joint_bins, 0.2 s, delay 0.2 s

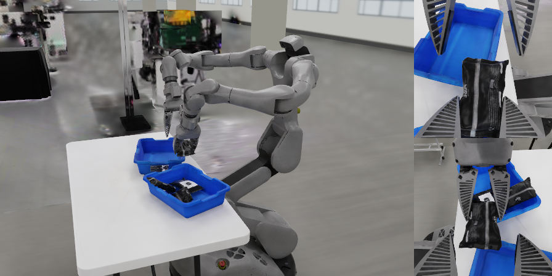R joints -3 -41 -74 -94 35 -49 64, 285 24 201, 0 56 -83, 100 -1 -1, 106. L joints 12 54 71 -96 -25 37 -73, 284 99 146, 0 -51 -86, -100 0 0, 72. Base. Camera 692 1706 808, -29 -89 -34, -95 31 0

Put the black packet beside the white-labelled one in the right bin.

129 128 127 128 129 128 127 223 128 128 128 128 128 128 128 142 128 128 128
